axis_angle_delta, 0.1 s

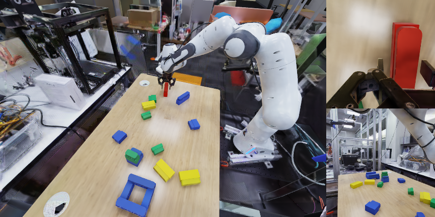R 557 -377 42, 0 0 -100, -100 -10 0, 59. Camera 452 489 696, 10 -69 -72, -98 -18 4

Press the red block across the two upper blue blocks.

position: -0.3 0.3 -0.7; rotation: 0.35 0.08 -0.93 0.3; gripper: 5.8
